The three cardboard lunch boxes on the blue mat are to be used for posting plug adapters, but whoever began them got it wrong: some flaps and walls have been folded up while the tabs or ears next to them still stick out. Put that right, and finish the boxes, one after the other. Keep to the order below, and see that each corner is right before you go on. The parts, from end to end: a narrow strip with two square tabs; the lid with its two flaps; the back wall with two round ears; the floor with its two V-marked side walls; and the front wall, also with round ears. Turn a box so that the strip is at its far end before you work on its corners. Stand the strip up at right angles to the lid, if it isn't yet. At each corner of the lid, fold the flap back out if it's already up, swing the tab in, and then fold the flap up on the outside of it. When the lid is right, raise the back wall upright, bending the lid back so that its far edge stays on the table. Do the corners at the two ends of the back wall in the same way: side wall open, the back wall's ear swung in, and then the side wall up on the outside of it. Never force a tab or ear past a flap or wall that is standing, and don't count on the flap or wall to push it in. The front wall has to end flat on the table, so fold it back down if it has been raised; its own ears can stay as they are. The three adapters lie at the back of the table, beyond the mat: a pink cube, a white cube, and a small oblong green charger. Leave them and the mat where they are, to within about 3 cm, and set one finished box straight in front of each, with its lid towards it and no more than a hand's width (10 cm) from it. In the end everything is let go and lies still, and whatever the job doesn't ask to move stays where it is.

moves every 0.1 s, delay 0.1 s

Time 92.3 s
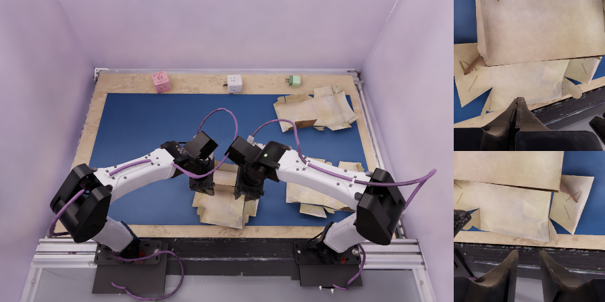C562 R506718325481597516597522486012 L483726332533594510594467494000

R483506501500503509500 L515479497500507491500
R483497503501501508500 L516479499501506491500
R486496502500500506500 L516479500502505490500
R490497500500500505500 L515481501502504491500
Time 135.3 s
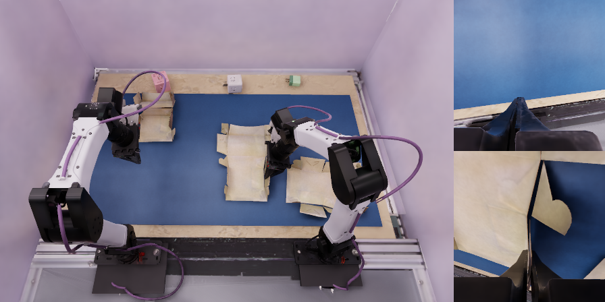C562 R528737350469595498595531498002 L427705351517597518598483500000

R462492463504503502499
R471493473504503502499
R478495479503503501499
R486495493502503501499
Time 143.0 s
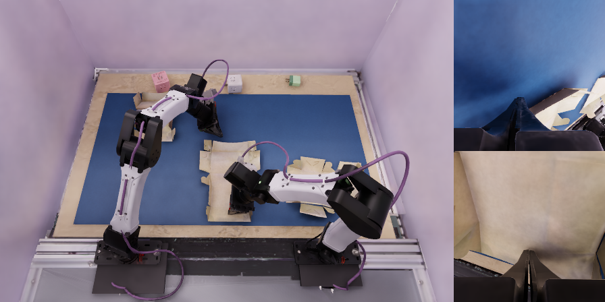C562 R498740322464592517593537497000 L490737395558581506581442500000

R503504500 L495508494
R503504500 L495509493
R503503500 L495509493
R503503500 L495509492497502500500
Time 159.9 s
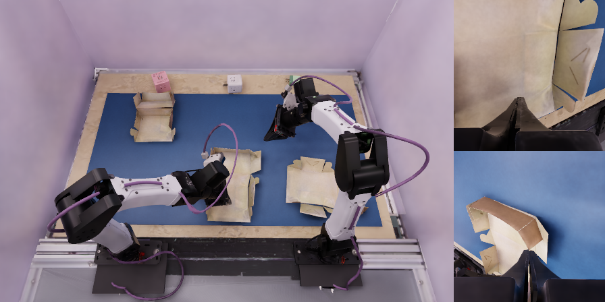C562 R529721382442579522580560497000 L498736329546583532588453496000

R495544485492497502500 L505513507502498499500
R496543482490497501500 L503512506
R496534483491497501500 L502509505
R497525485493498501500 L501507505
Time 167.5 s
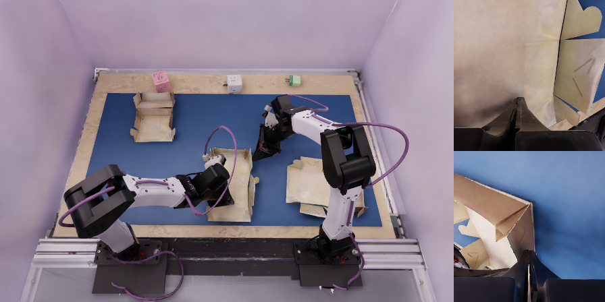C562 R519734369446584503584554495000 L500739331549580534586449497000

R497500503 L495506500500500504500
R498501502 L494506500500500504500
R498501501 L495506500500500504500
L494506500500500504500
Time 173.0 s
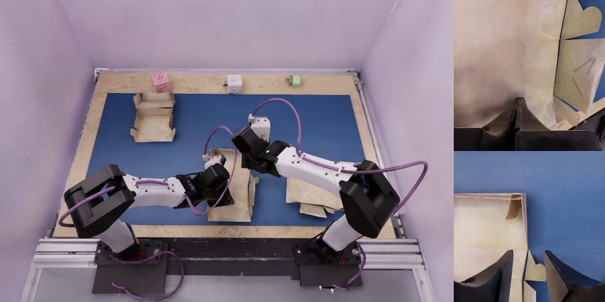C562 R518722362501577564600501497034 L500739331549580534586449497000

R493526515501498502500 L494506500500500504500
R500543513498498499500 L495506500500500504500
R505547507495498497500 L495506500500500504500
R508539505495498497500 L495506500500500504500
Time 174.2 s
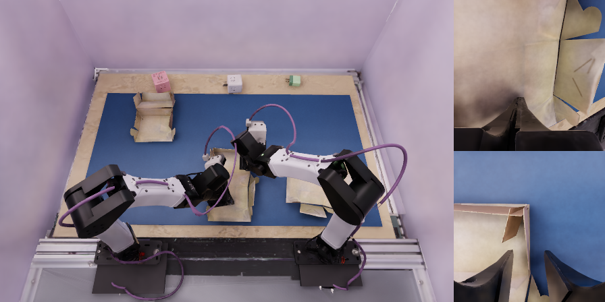C562 R517735366499577564600502499034 L500739331549580534586449497000

L495506500500500504500
L495506500500500504500
R500499501500500500466 L494506500500500504500
R500499500500500500466 L494506500500500504500
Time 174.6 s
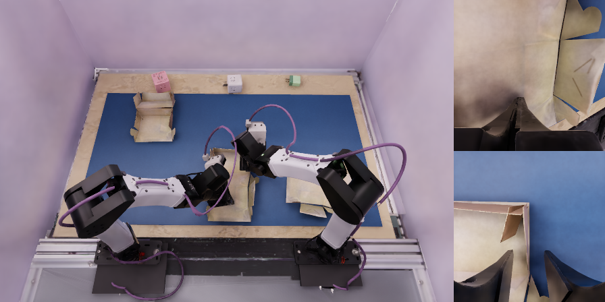C562 R517736366499578563600502500027 L500739331549580534586449497000

R500499500500500500479 L495506500500500504500
L494506499499500504500
L494506499499500504500
L494506499499500504500
R503502494491500499499 L495506499500500504500
R507506488481500497499 L495506499500500504500
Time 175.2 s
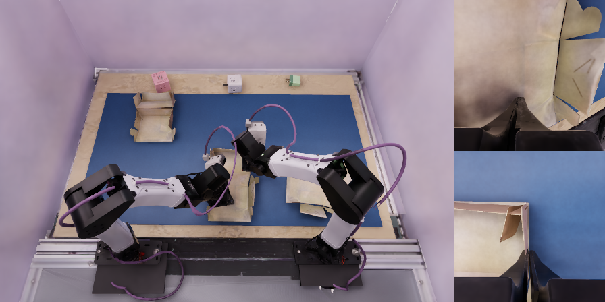C562 R517736366499578563600502500001 L500739331549580534586449497000

R506502486475500498499 L495506499500500504500
R505499483472501498499 L494506500499500504500
R504498479471501499499 L494506499499500504500
R504496476471501499499 L494506499499500504500
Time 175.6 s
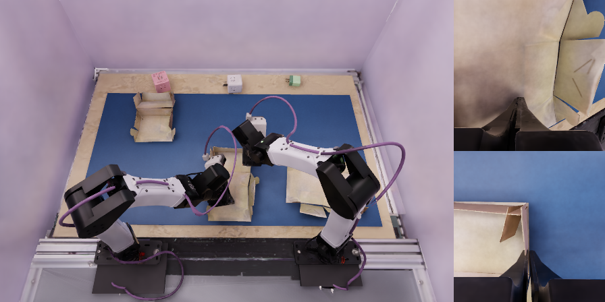C562 R517734367499587550600502499002 L500739331549580535586449497000

R503496472472501500499 L494506498499500504500
R502495470472501500499 L494506498499500504500
R501495467474501500499 L494506498499500504500
R499494466475502500499 L494506498499500504500
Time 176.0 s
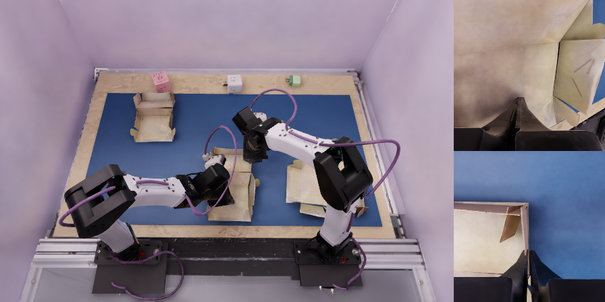C562 R517732365498595532600503498002 L500739331549580535586449497000

R497495462477501500499 L494506498499500504500
R495495460478501500499 L494506498499500504500
R494495459480500501499 L494506498499500504500
R494495459482500501499 L494506498499500504500
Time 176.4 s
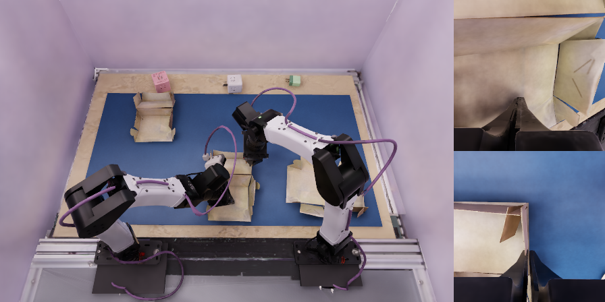C562 R517730361498598520600503497001 L500739331549580535586449497000

R496497458485500501499 L494506499499500504500
R498497458488500500499 L494506499499500504500
R497498466493500500499 L494506498499500504500
R496498476497500500499 L494506498499500504500
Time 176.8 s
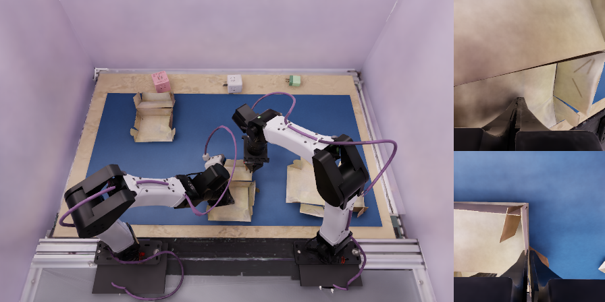C562 R517729355497599511600503497002 L500739331549580535586449497000

R497500484496499499499 L494506498499500504500
R499502489493498498499 L494506499499500504500
R500503496492499498499 L494506499499500504500
R500502505492499498499 L494506498499500504500
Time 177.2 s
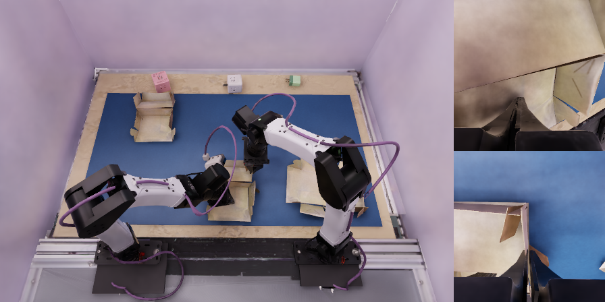C562 R517729354497599512600503497002 L500739331549580535586449497000

R500502503492500499499 L494506498499500504500
R500501500494500500499 L494506498499500504500
R498499497498500500499 L494506499499500504500
R497497496500500500499 L494506498499500504500
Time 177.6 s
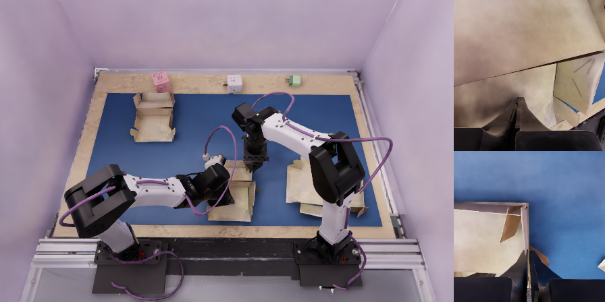C562 R517730355498600506600503497002 L500739331549580535586449497000

R497497496 L494506498499500504500
R498497497 L494506498499500504500
R499498497 L494506499499500504500
R499498497 L494506499499500504500
R499497497 L494506498499500504500
R498498497 L494506498499500504500
R499498497 L494506498499500504500
R499498497 L494506499499500504500
R499498497 L494506498499500504500
R499498497 L494506498499500504500
R499498497 L494506498499500504500
R499498498 L494506499499500504500
R499498498 L494506499499500504500
R499498498 L494506499499500504500
R499498498 L494506498499500504500
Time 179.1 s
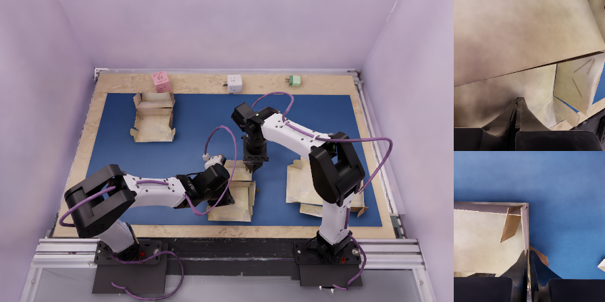C562 R517730355498600507600502497002 L500739331549580535586449497000

R499498498 L494506498499500504500
R499498499 L494506498499500504500
R499498499 L494506498499500504500
L494506498499500504500
L494506498499500504500
L494506499499500504500
L494506499499500504500
L494506498499500504500
L494506498499500504500
L494506498499500504500
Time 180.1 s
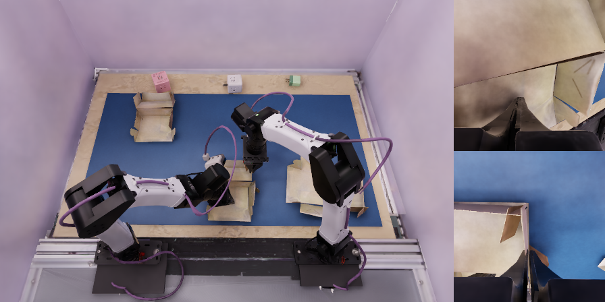C562 R517730355498600507600502497001 L500739331549580535586449497000

R499499500500500501537 L494506499499500504500
R499499500500500501537 L494506498499500504500
R500499501500499500529 L494506498499500504500
R503501503 L494506498499500504500
R505502504 L494506499499500504500
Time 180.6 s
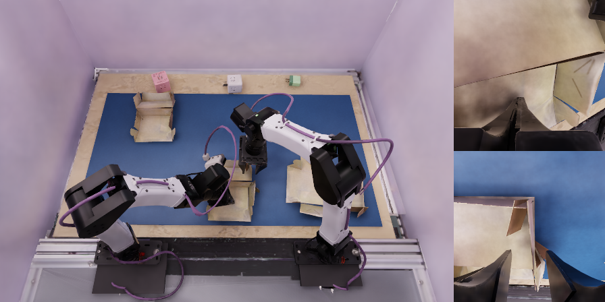C562 R515729354496600506600504495037 L500739331549580535586449497000

R504502504 L493506499499500504500
R504502505 L494506498499500504500
R507493499499498497500 L488500494497500507500
R510484494497499496500 L482494490495500511500
R508470494498499496500 L483476492496500510500
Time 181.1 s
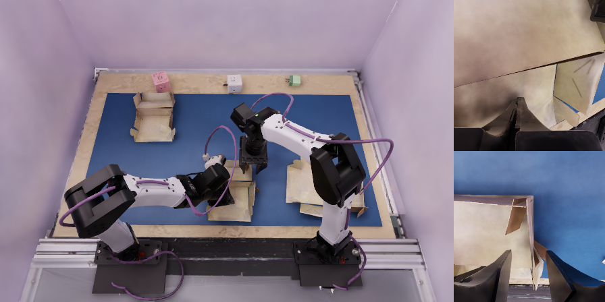C562 R516728353497600505600503497037 L500739331548580534586449497000

R506459497 L486458493497500507500
R502455502502502500500 L492448489495503503500
R499455505504504502500 L499442486494505499500
R485469492507506511500 L493451498490509501500
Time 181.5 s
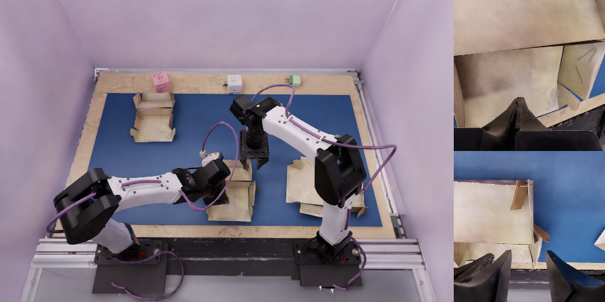C562 R515718354497600505600503497037 L496732329541586532590457500000

R469482480509507519500 L485461509486513504500
R465502449507504524500 L482476518484512504500
R461516427504500527500 L481490519484509503500
R471526435500499522463 L488498501487509502500
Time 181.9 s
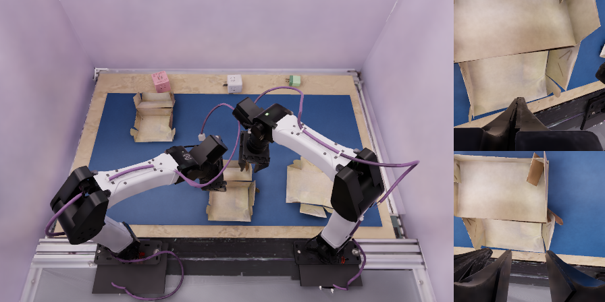C562 R512713344485598512599515495037 L492722336538590522592461501000

R479528456498501517463 L496496491491509499500
R482518487499504512477 L504487491496508496500
R486513499500504508500 L509483496499506494500
R487505503500503506500 L510483497500505494500
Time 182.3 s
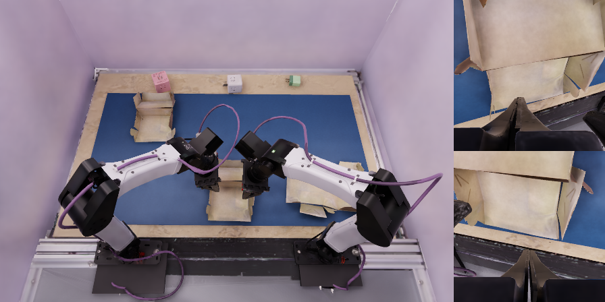C562 R509720329473596510596527496000 L488725336534593512594466501000

R490504501500501505500 L510483498500504494500
R494505499499501503500 L508485499500503494500
R495505498 L505489499500502496500
R497505497 L502493499
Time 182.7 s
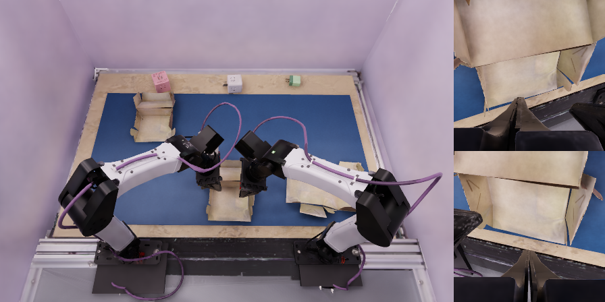C562 R507720330470595512595531495000 L490723336537592510593463499000

R498504498 L501494500
R499503498 L501496501
L500497501
hold
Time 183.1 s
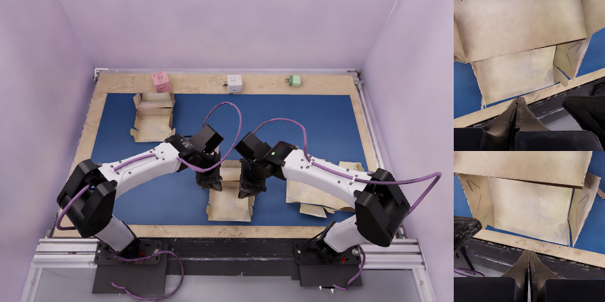C562 R506721329468594512594532494000 L490721335539592510592461498000

hold
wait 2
R490504498514507502500 L502502504503498498500
R479507497528514505500 L504502507506497495500
R473512489527511506500 L503506507508496494500
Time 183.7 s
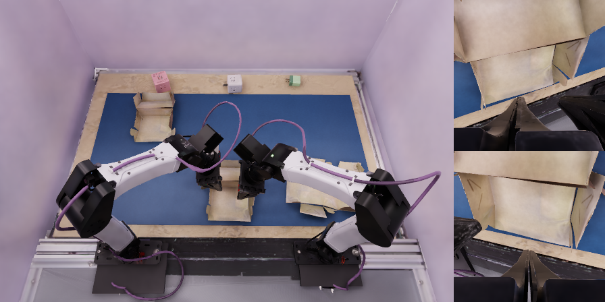C562 R505723327469594515595532495000 L491721335540591510592460497000

R469509493523509509500 L499512505508495494500
R477513510515509508500 L497516503508494495500
R489522516510509505500 L496517504508493495500
R497527515506507502500 L497517505508493494500
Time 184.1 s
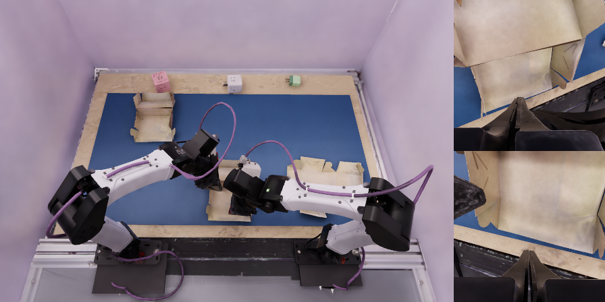C562 R498729319465589530593537499000 L490723335545588517589455496000

R499527513505505500500 L497516505509493494500
R498519512505504500500 L497516504508494495500
R497514512505504501500 L496515503507494495500
R499511511505503500500 L497513502505495496500
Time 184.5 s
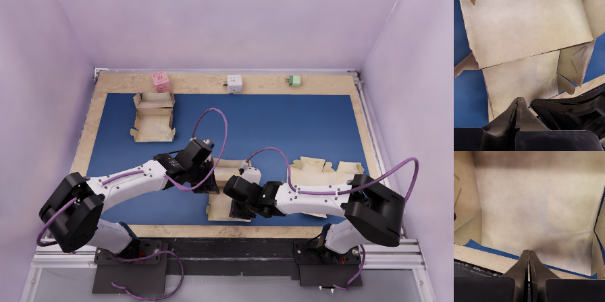C562 R499738320467589532593536497000 L488727335548585523587452496000

R501511509504503500500 L497512501504495497500
R501507509504503499500 L499509502503496499500
R501504509504503499500 L499507503502496499500
R502504508503503498500 L499507503501496500500
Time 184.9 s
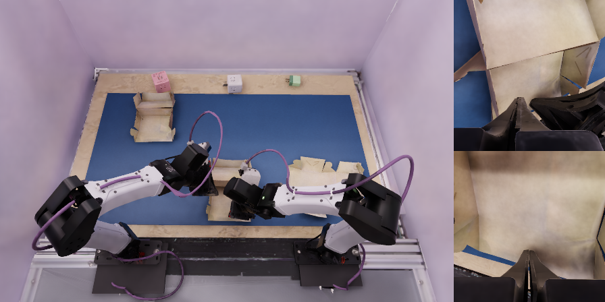C562 R499740320466588533593537497000 L487728334550583527586449496000

R503504508503503498500 L499507502501496500500
R503504508503503498500 L498507502501497500500
R503504508503502498500 L498507501501497500500
R504504507503502498500 L498507501
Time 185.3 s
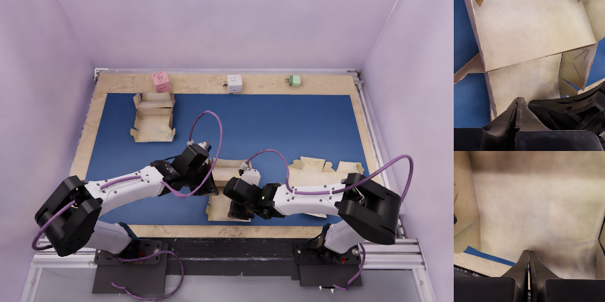C562 R498740321466588533593538496000 L487729335550582528586449496000

R504504507503502498500 L499504501
R505504506503502497500
R505504505502502497500
R506504504502501497500
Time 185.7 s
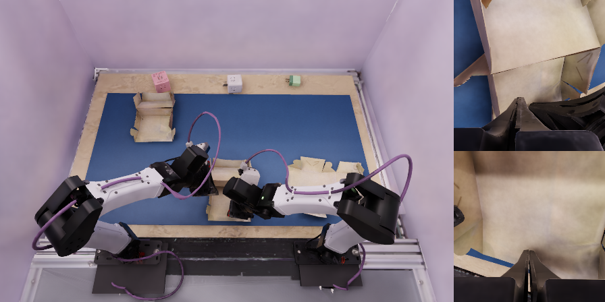C562 R498740321465587534592538496000 L487730335550582530586449497000

R506504504502502497500 L499502498
R506504503502501497500 L499502498
R506504503501501497500 L499502499
R507504503501501497500
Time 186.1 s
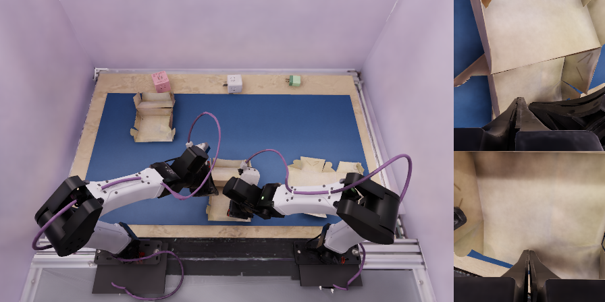C562 R497740322465587535592539496000 L487730335549582530586449497000

R507504502501501497500
R506504501501501497500 L489506496496503504500
R506504501501501497500 L478510492494506507500
R506504502501501497500 L467514493492507510500
R507504502501501497500 L460515494492507511500
R507504502501501497500 L461513496493508510500
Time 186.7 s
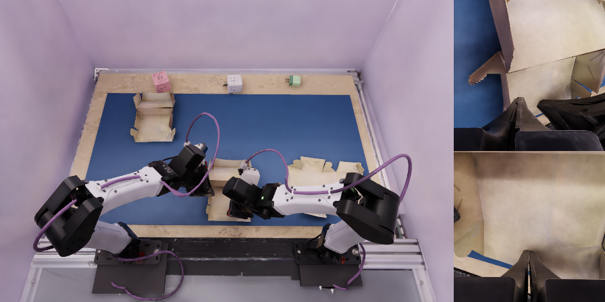C562 R497740322465587535592539496000 L482732335546585527588453498000

R506504501501501497500 L464510497494508508500
R506504501501501497500 L467506502495506504500
R507504501500501497500 L467503509496503502500
R507504501500501497500 L479496523503500497500
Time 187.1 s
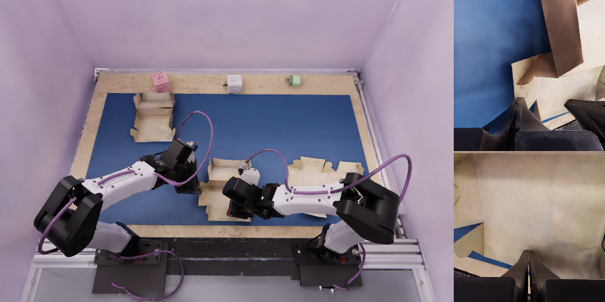C562 R497740322465587535592539496000 L473734337541588524591459498000

R507504501500501497500 L491489534510499493500
R506504500500500497500 L508486529511499491500
R506504500500500497500 L518485524511499491500
R506504500500500497500 L522490512501503488500
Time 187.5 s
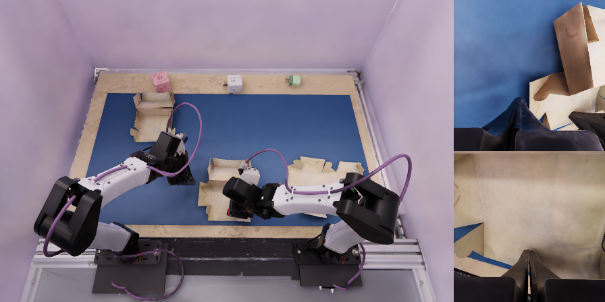C562 R497740322465587535592539496000 L468733346542585532590456500000

R506504500500500497500 L522495504492507484500
R506504500500500497500 L517502500490507486500
R506504500500500497500 L514504501493506489500
R506504500500500497500 L511497504499504492500
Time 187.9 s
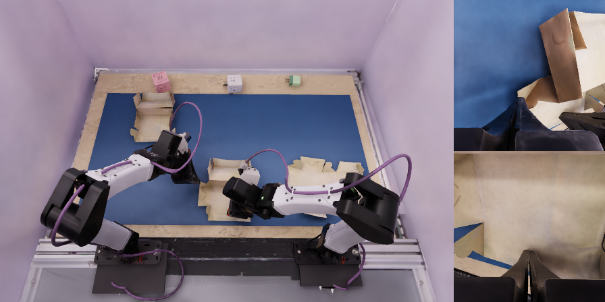C562 R497740322465587535592539496000 L471734347550583525586448500000

R506504500500500497500 L510493505501503493500
R506504500500500497500 L507494504501503495500
R506504500500500497500 L505495502500502496500
R506504500500500497500 L504496501499502496500
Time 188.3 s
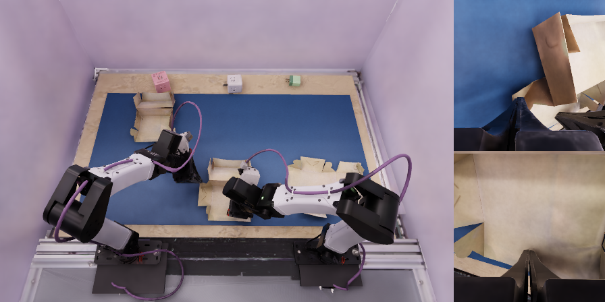C562 R497740322465587535592539496000 L473734347553581525584445499000

R506504500500500497500 L503497501499502497500
R506504500500500497500 L503497501499502497500
R506504500500500497500 L502498502
R506504500500500497500 L502497503
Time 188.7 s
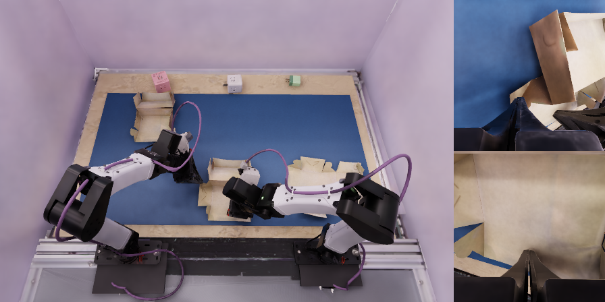C562 R497740322465587535592539496000 L474734347555580523582443499000

R506504500500500497500 L501496504
R506504500500500497500 L501497503
R506504500500500497500 L500498502
R506504500500500497500
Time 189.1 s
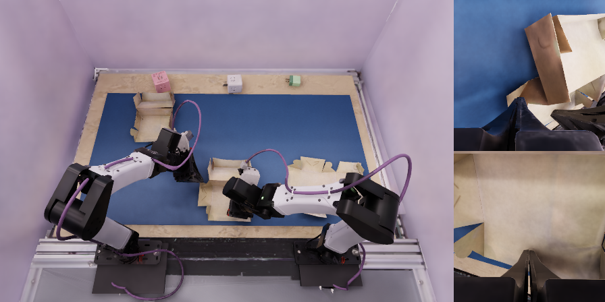C562 R497740322465587535592539496000 L474733348557579523581442498000

R506504500500500497500
R506504500500500497500 L502503494499500503500
R506504500500500497500 L505505488497500504500
R506504500500500497500 L509506483496500505500
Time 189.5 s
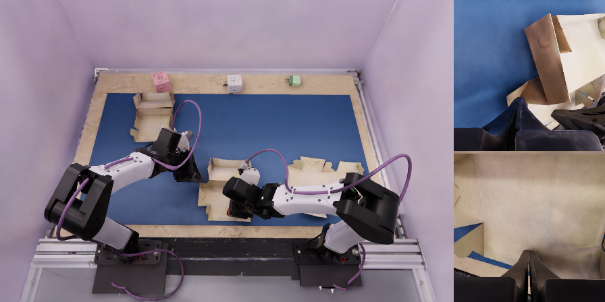C562 R497740322465587535592539496000 L474733348557579523582442498000

R506504500500500497500 L511506481495500505500
R506504500500500497500 L512505483496498504500
R506504500500500497500 L512503487496497503500
R506504500500500497500 L511502489497496503500
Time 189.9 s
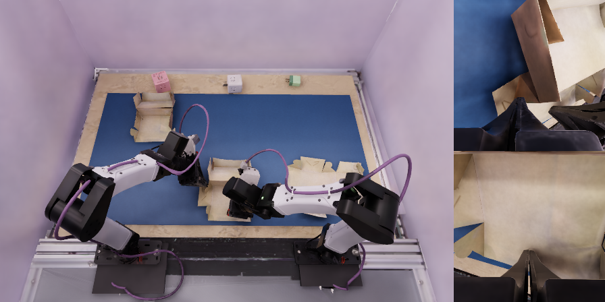C562 R497740322465587535592539496000 L478734343556580520582444495000

R506504500500500497500 L511502492498496502500
R506504500500500497500 L507502495499496502500
R506504500500500497500 L505501498500496502500
R506504500500500497500 L490499509501497499500
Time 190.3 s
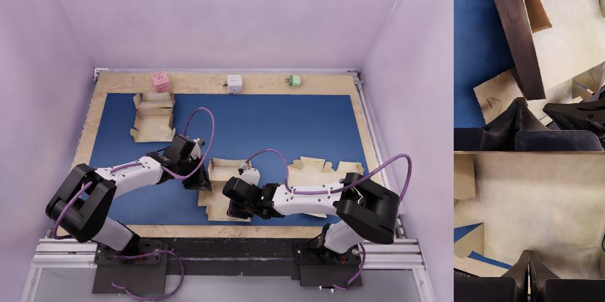C562 R497740322465587535592539496000 L482734340556581518583444496000

R506504500500500497500 L476497519501498496500
R506504500500500497500 L468497531506496497500
R506504500500500497500 L466497537510495500500
R506504500500500497500 L473502523508498504500
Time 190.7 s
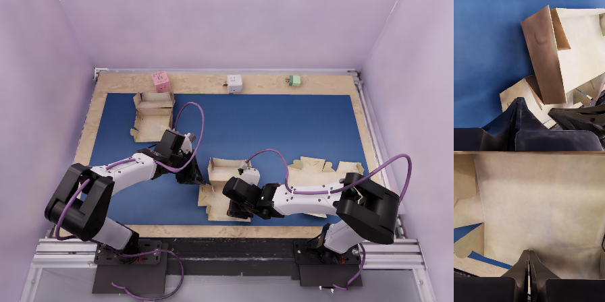C562 R497740322465587535592539496000 L476733346556580521582443499000

R506504500500500497500 L476505512505499506500
R506504500500500497500 L484505505502500505500
R506504500500500497500 L488504502501500504500
R506504500500500497500 L493504499500500504500
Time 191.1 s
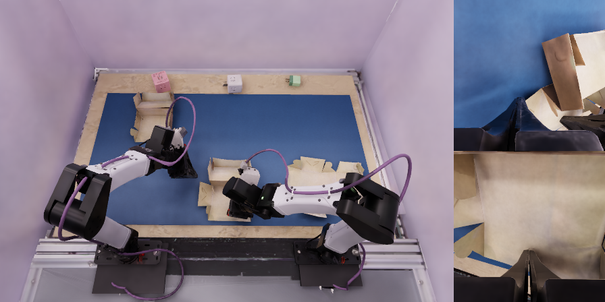C562 R497740322465587535592539496000 L469734352554579528583444498000

R506504500500500497500 L495504497499500503500
R506504500500500497500 L496503497499499503500
R506504500500500497500 L496503497499499503500
R506504500500500497500 L496503498499499503500
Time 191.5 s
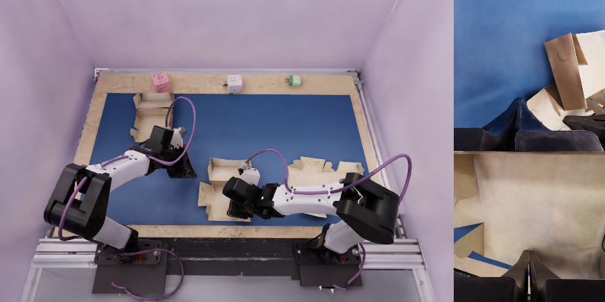C562 R497740322465587535592539496000 L468734352553580528584445497000

R506504500500500497500 L497502498
R506504500500500497500 L498501499
R506504500500500497500
R506504500500500497500
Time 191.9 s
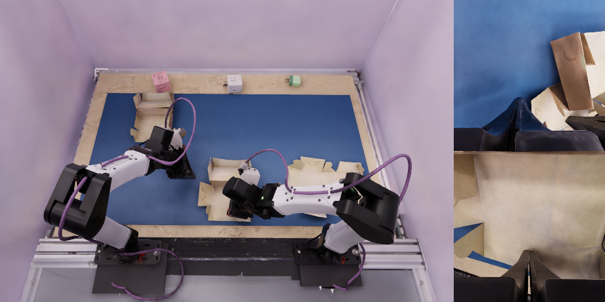C562 R497740322465587535592539496000 L467735352551581528585447498000

R506504500500500497500
R506504500500500497500
R506504500500500497500 L495506492498501505500
R506504500500500497500 L489512483495502511500
R506504500500500497500 L493514475492502512500
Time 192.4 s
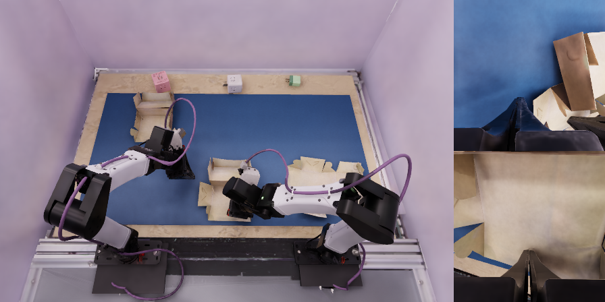C562 R497740322465587535592539496000 L466735351549583527586449499000

R506504500500500497500 L500512470490502510500
R506504500500500497500 L512507469491502506500
R506504500500500497500 L519504469491502503500
R506504500500500497500 L527497477493501496500
